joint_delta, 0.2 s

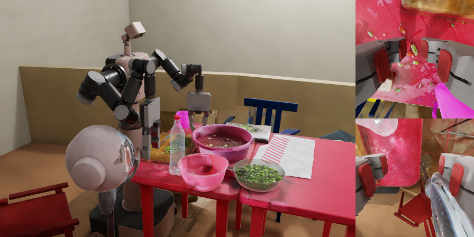R joints -34 73 -116 116 71 -147 -113, 337 -424 143, -1 0 -100, 1 -100 0, 106. L joints -140 -106 146 -78 -37 116 7, 394 177 26, -1 0 -100, -98 -22 1, 34. Camera 957 -1736 844, -32 88 -34, 94 35 0

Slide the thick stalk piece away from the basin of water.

R500500500500500500500501 L500500498507501496504496
